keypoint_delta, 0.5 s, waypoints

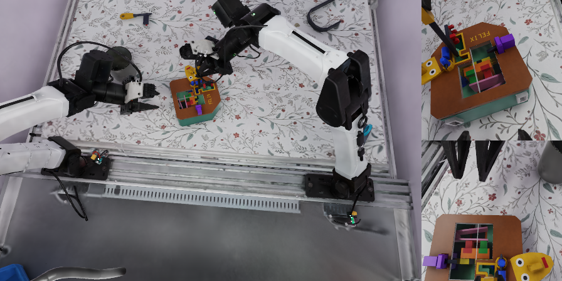R -30 697 429, -68 71 -19, -27 0 96, 11. L -161 744 364, 82 56 10, -4 23 -97, 36. Camera 854, 0 95 31, 100 -1 0

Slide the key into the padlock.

R501502499497499513503499492 L500500500500501496500499504
